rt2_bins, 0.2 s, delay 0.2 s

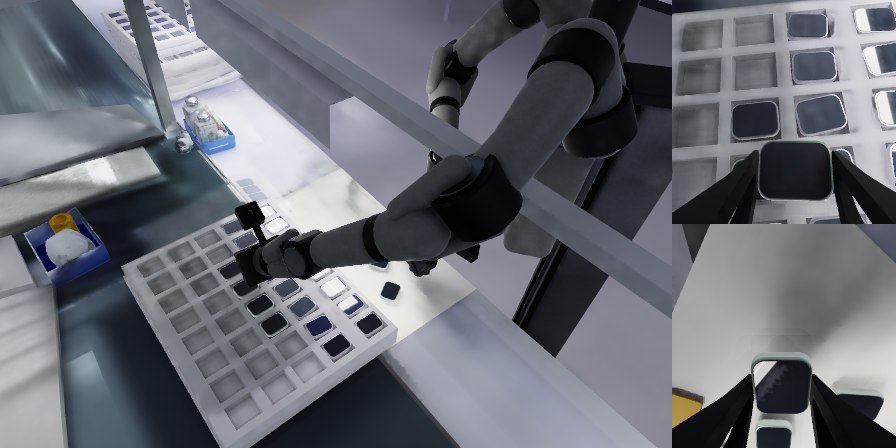R 187 105 27, 0 0 -100, 4 100 0, 36. L 501 263 120, 56 -45 -70, -65 -76 -3, 47. Camera 170 806 846, 20 -67 -71, -96 -29 0

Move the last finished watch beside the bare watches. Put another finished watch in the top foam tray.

0 128 128 126 128 128 128 171 135 132 129 128 127 133 139
